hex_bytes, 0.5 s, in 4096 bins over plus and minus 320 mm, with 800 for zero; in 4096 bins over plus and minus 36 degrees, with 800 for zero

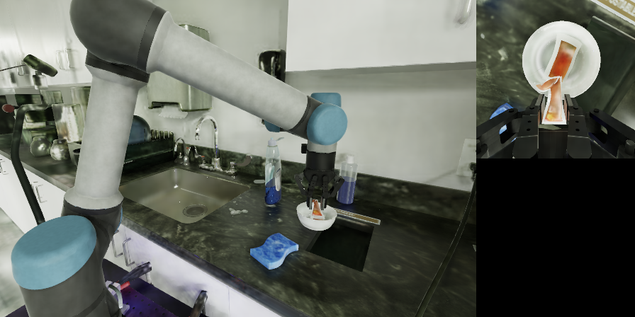R 221 310 604, 0 100 -2, 99 0 -17, 25. Camera 410, 0 28 96, 100 1 0

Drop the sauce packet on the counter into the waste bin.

7398EC8417F082F8BFFFF
